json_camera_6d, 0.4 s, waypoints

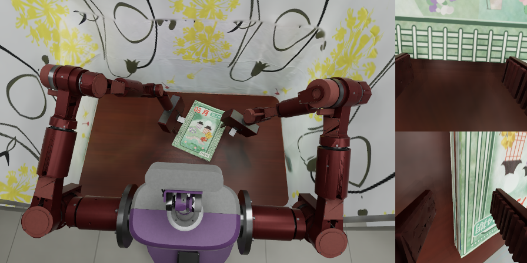R 145 -16 1207, -42 18 89, -82 -50 -28, 46. L -96 -29 1219, 19 46 87, -40 84 -36, 71. Camera 1157, 1 -38 -92
{"right": {"position": [0.145, -0.016, 1.207], "rotation": [-0.395, 0.848, -0.353, -0.819, -0.499, -0.283], "gripper": 0.046}, "left": {"position": [-0.096, -0.029, 1.219], "rotation": [0.895, 0.278, -0.348, -0.401, 0.843, -0.358], "gripper": 0.071}}

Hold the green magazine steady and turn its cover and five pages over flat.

{"right": {"position": [0.150, -0.008, 1.219], "rotation": [-0.396, 0.848, -0.353, -0.818, -0.500, -0.284], "gripper": 0.045}, "left": {"position": [-0.096, -0.028, 1.222], "rotation": [0.899, 0.272, -0.344, -0.393, 0.847, -0.358], "gripper": 0.069}}
